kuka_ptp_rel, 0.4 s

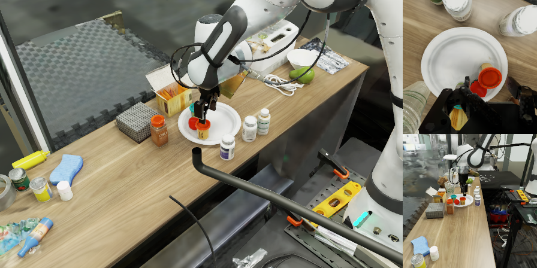R joints 15 32 -10 -122 12 154 -25, 573 45 91, 1 1 -100, -34 94 0, 64. Camera -88 680 912, 52 -48 -70, -68 -73 0

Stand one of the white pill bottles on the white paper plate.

PTP_REL {A1 -4.57, A2 -4.89, A3 0.73, A4 -8.03, A5 -1.59, A6 2.85, A7 -13.48}
GRIP(63.5)
